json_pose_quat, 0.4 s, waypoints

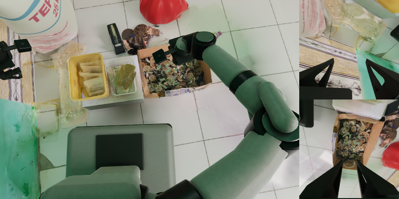R 447 -259 284, -1 5 -100, 95 30 0, 36. L 436 388 303, -6 9 -99, -87 -49 1, 89. Camera 154 -117 985, 18 -3 -98, -5 -100 2
{"right": {"position": [0.447, -0.259, 0.284], "rotation": [0.020, -0.591, -0.806, -0.014], "gripper": 0.036}, "left": {"position": [0.436, 0.388, 0.303], "rotation": [0.025, -0.861, 0.505, 0.047], "gripper": 0.089}}

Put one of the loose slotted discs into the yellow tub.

{"right": {"position": [0.468, -0.119, 0.267], "rotation": [0.034, -0.613, -0.788, -0.047], "gripper": 0.030}, "left": {"position": [0.436, 0.388, 0.302], "rotation": [0.024, -0.861, 0.506, 0.048], "gripper": 0.090}}
